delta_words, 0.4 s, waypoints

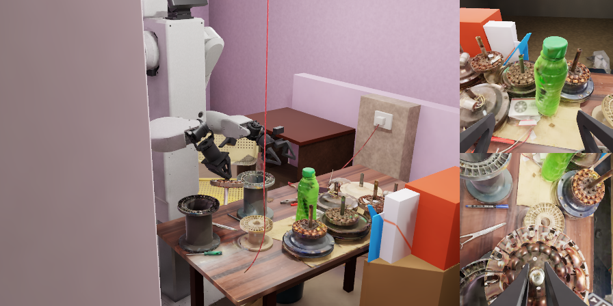R -10 691 1650, 50 85 15, 60 -22 -77, 17. L 230 715 1876, 62 38 -68, -74 1 -67, 89. Camera 970, 0 34 94, 100 0 0

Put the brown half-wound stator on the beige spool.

R right 106 down 65 near 4 tipaway 19 cw 13 tipright 7 close 17 L up 2 near 1 tipaway 0
